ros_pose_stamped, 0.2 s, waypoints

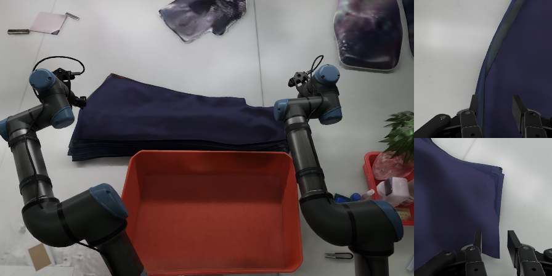R 909 -282 126, 16 10 -98, 58 -82 1, 31. L 847 641 161, 29 6 -96, 14 -99 -1, 40. Camera 146 52 1277, 47 3 -88, 6 -100 0
right_pose: {position: {x: 0.9087, y: -0.2824, z: 0.1261}, orientation: {x: -0.949, y: -0.301, z: -0.094, w: 0.025}}
right_gripper: {position: 0.0306}
left_pose: {position: {x: 0.8471, y: 0.6413, z: 0.1608}, orientation: {x: -0.986, y: -0.070, z: -0.147, w: 0.018}}
left_gripper: {position: 0.0400}

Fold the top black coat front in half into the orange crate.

right_pose: {position: {x: 0.9097, y: -0.2834, z: 0.1175}, orientation: {x: -0.948, y: -0.301, z: -0.093, w: 0.031}}
right_gripper: {position: 0.0304}
left_pose: {position: {x: 0.8487, y: 0.6438, z: 0.1471}, orientation: {x: -0.987, y: -0.070, z: -0.142, w: 0.013}}
left_gripper: {position: 0.0404}
